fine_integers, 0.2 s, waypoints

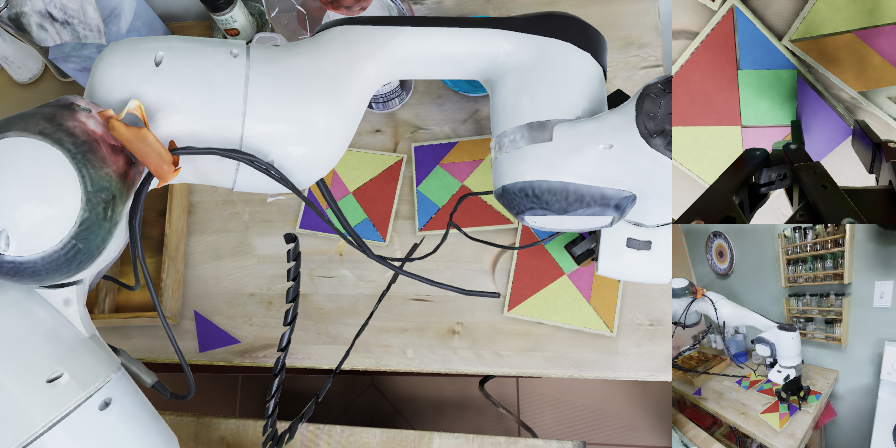R 375 -329 27, 1 0 -100, 58 -82 1, 41. Camera 144 -205 856, 28 24 -93, 7 -97 -23
37492,-32945,2708,29894,9521,77,4092

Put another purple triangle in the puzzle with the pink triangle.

37316,-32791,2766,29898,9530,30,3094
